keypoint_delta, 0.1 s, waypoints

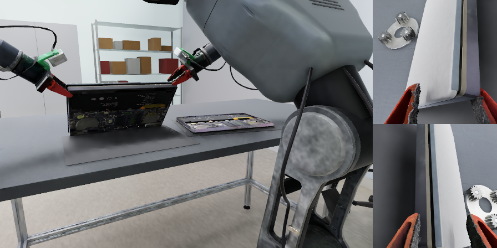R -45 53 893, -82 56 -14, -39 -36 85, 38. L -356 75 733, 54 57 62, 53 34 -78, 38. Camera 254, 0 23 97, 100 0 0

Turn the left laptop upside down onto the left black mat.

R493492529489491528511509476 L492485527496480521532497475
